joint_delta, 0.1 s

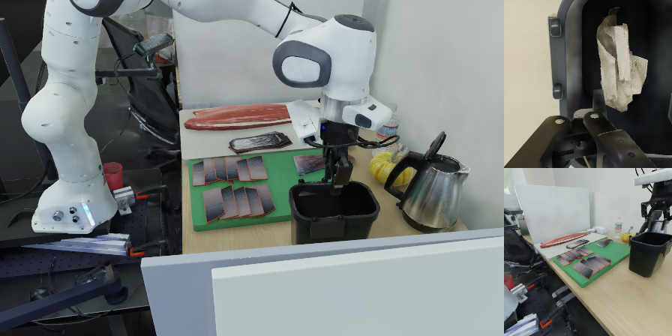R joints -11 20 -17 -98 8 118 -27, 585 -285 209, 0 0 -100, 9 100 0, 52. Camera 285 -944 741, 15 81 -57, 98 -18 0

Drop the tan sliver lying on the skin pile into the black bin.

R501496500500498501501519
